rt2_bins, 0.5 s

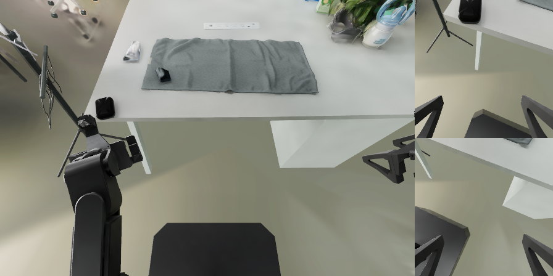R 402 -387 162, 52 24 -82, 42 -91 0, 99. L 427 281 106, 60 25 -76, 38 -93 -1, 99. Base. Camera 215 27 557, 49 1 -87, 0 -100 -1

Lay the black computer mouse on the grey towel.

0 128 128 128 128 128 128 3 128 128 128 128 128 128 2 148 123 128
